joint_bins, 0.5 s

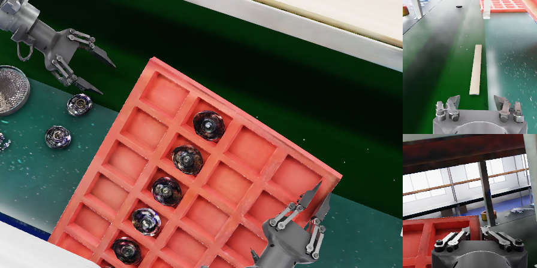R joints 72 -76 -155 120 17 21 22, 382 -284 202, 98 -21 -4, -22 -95 -20, 19. L joints 18 -42 30 -62 -28 -10 65, 494 184 76, 5 -81 -59, -100 -6 0, 67. Camera 38 -222 984, 41 17 -90, 39 -92 0

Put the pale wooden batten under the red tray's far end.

128 128 128 128 128 128 128 0 128 130 126 135 123 120 136 200
